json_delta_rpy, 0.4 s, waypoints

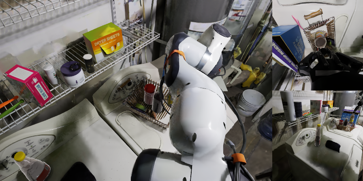R 439 -560 297, 32 -1 -95, 7 100 1, 31. Camera 138 -9 908, 48 -45 -75, -68 -73 0

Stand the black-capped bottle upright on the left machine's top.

{"arm": {"position": {"x": 27.4, "y": 178.2, "z": 6.9}, "rotation": {"roll": 0.2, "pitch": 0.0, "yaw": -9.8}, "grip": 0.00}}
